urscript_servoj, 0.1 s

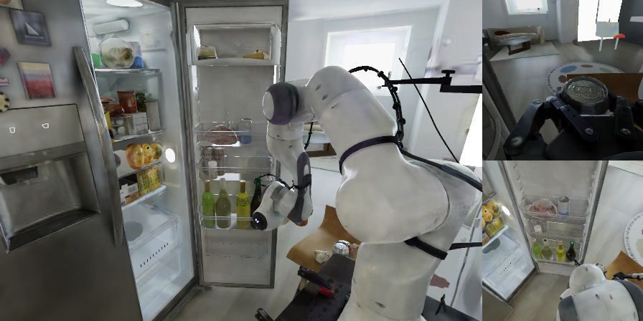R joints -24 52 -8 -115 -116 113 -9, 418 -487 842, 2 -98 -20, -100 -1 -4, 67. Camera -34 433 1384, 64 -70 -32, -74 -68 0
servoj([-0.4138, 0.9093, -0.1443, -2.0059, -2.0230, 1.9641, -0.1533])
rq_move(60)

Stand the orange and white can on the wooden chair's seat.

servoj([-0.4599, 0.9673, -0.1413, -1.9263, -1.9947, 2.0136, -0.1966])
rq_move(176)
